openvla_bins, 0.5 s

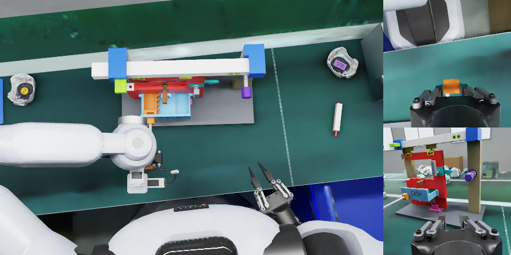R 162 104 1135, -45 -81 37, 89 -43 13, 26. L -117 95 1167, -1 20 98, -100 1 -1, 31. Camera 1273, 0 -17 -99

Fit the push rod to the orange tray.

128 128 128 128 128 128 76 128 119 129 131 129 126 0
